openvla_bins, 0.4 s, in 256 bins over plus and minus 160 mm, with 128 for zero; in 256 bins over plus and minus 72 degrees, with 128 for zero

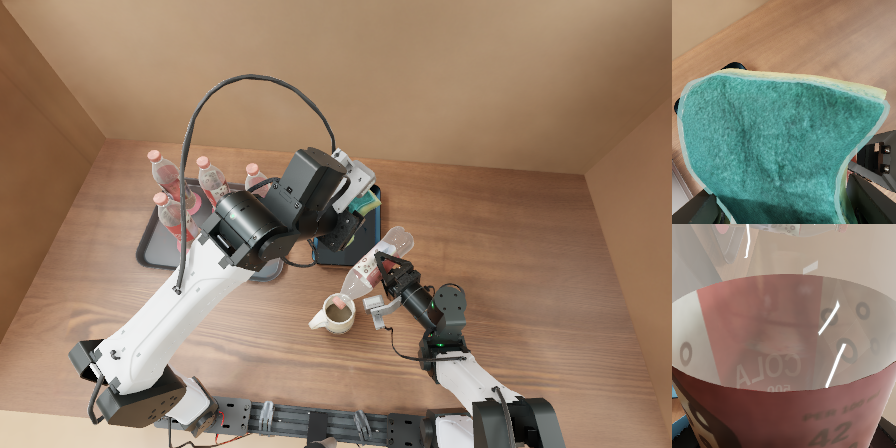R 101 86 772, -59 -65 48, -17 -48 -86, 62. L 20 -20 607, 47 -10 88, 73 61 -32, 56. Camera 895, 2 -48 -88

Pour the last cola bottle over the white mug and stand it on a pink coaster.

127 129 128 102 98 149 127 146 138 132 126 128 134 78
